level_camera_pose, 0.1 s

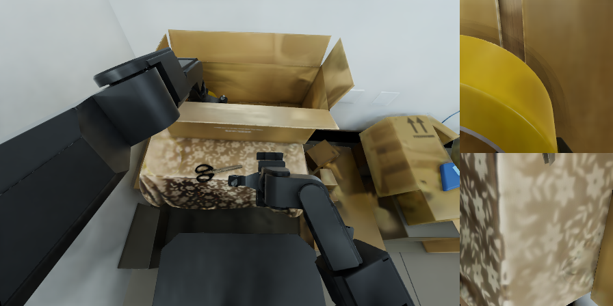R 100 508 210, 1 85 52, 2 -52 85, 94. L -117 563 498, 1 99 15, -10 15 -98, 24. Base. Camera 621, -1 87 49, 100 1 0
R525627303501585552502448585094 L471641374501599515490515402024 B500500500

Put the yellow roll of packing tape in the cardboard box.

R525627303501585552502448585095 L470642374502599514491515402000
